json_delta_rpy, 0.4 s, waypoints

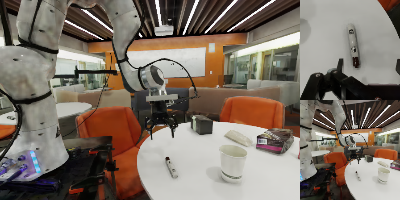R 439 58 100, -3 -55 -83, -99 11 -4, 88. Camera 312 -527 385, 13 97 -18, 99 -14 -4

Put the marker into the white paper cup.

{"arm": {"position": {"x": 15.5, "y": 13.8, "z": -25.2}, "rotation": {"roll": -1.3, "pitch": 2.6, "yaw": 7.5}}}
